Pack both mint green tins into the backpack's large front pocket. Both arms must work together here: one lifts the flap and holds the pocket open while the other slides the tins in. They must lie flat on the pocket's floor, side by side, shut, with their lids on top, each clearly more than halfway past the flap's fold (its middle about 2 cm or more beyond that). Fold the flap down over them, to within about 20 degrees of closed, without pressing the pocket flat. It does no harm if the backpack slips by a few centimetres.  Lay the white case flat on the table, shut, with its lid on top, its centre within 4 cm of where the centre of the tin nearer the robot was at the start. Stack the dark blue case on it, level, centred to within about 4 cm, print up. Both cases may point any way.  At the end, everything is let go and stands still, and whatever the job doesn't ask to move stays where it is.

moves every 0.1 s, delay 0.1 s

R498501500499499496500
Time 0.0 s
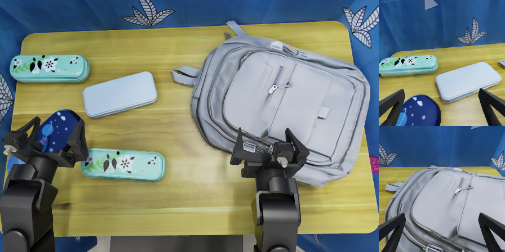C579 R535627272504536593600497497099e542639156 L422625279506534594600503493099e403639164

R496506500497498493500
R491508501495497487486
R491508502494496482486
R486508504493494477478
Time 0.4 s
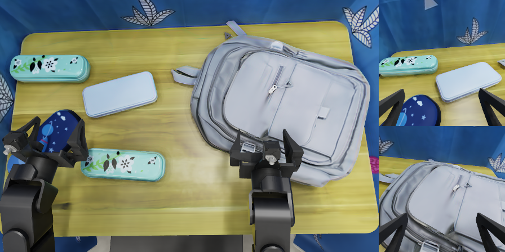C579 R534629272508541591599483499088e544638157 L422625279506534594600503493099e403639164

R486511504492493472487
R483513504491492473478
R485515504490493472486
R485514504490493472480
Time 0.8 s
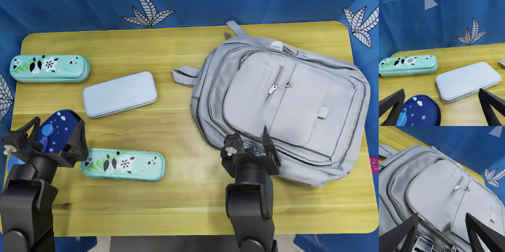C579 R529632273519547586584447510059e548637164 L422625279506534594600503493099e403639164

R485514505490493473489
R487513504491494475491
R488513504492495477500
R489513503492495479500
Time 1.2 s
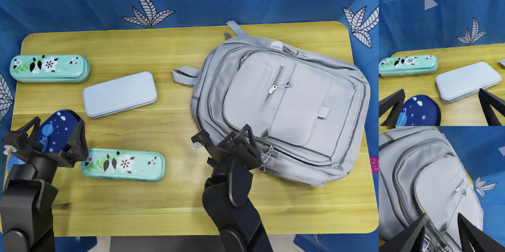C579 R524635274532549581558422525041e551635173 L422625279506534594600503493099e403639164

R490513503492495479500
R491512504493495478500
R490512504493495479500
R494510502495497488500
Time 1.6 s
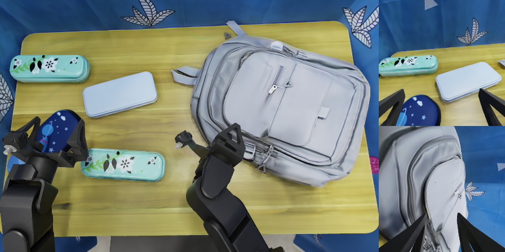C579 R520639275543546578527411538040e552634180 L422625279506534594600503493099e403639164

R498506502498499497500e496501501
R502505501e496502497
R501505500
R499506499
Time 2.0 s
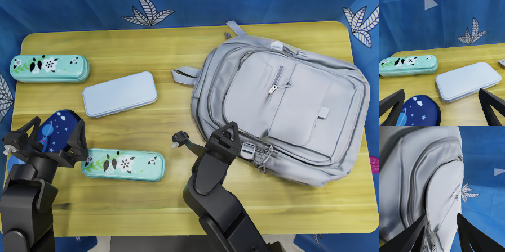C579 R520639276544545578523410538040e552633182 L422625279506534594600503493099e403639164

R499506499
R498504499
R498503499
R498503499
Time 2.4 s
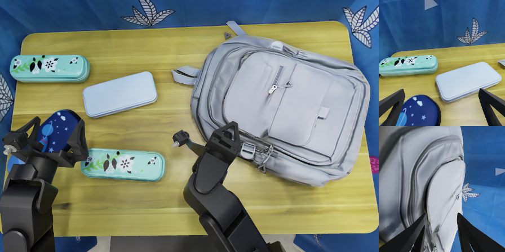C579 R520640276545545577523411539040e552633182 L422625279506534594600503493099e403639164

R499503499
R500502498
R499501498
hold
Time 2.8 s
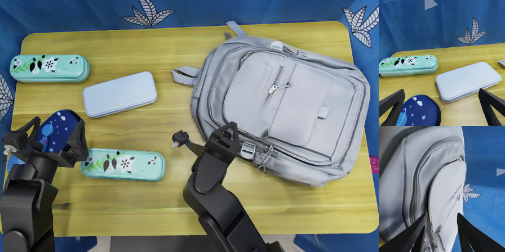C579 R520641276544546577523411539040e551634182 L422625279506534594600503493099e403639164

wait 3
L503501500499501500500e499500501
L510503500498506501500e498500503
L520506500495511501500e496499505
L527510499493516502500e492498508
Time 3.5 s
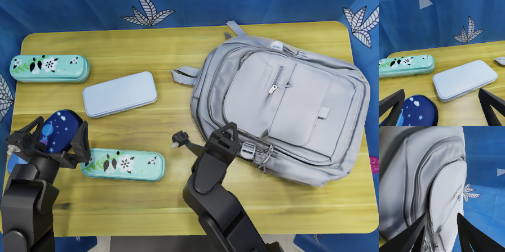C579 R520641276544546577523411540040e551634182 L425626278511536593599503487099e403639164

L533510498492521504500e489497512
L537514494490524505500e487497514
L538515489491526507500e487496515
L536515484491528509500e485495516
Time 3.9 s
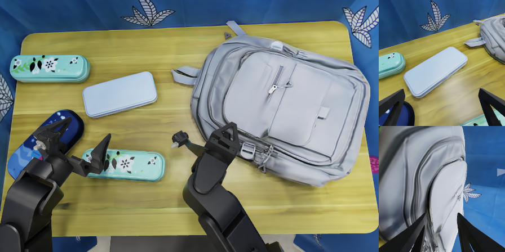C579 R520641276544546577523411540040e551634182 L439630275536548580590506456099e399638168

L531516479491529510500e485495516
L524514477494529512500e485494517
L517514476495528512500e485494516
L511513475496527513500e485493516
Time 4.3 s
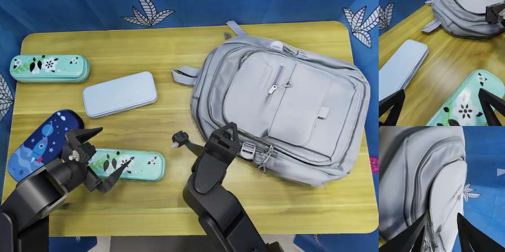C579 R520641276544546577523411540040e551634182 L452635264557562554561512422099e395636173

L505511478498524513500e486493515
L501509481500522512500e487493514
L497508485501519510500e489494512
L495507489501515509500e491495510
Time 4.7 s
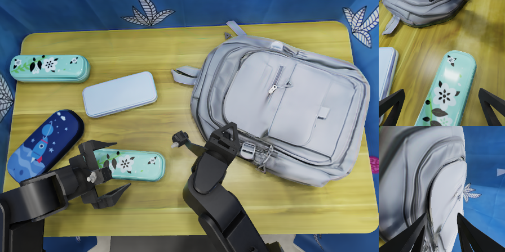C579 R520641276544546577523411540040e551634182 L454639253561572533528520406099e390634178

L495506493500511507500e493496508
L497504496500507503500e495497506
L498503500e497498503
L498503501
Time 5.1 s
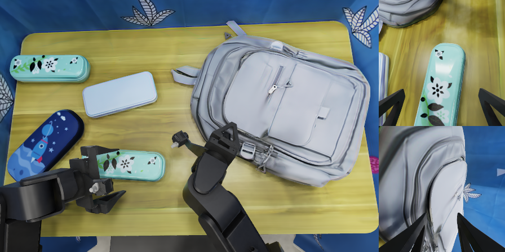C579 R520641276544546577523411540040e551634182 L453640250559576526513523404099e388633181

L498502501
L498502501
hold
hold
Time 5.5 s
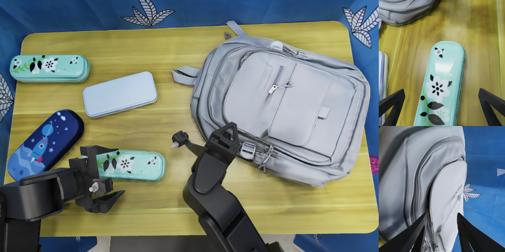C579 R520641276544546577523411540040e551634182 L452641251559577526513523403099e388633181

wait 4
R501508502 L502509502
R501515503 L503518505
R503517503 L501527507e504502498
R503515503 L503527506e504502497
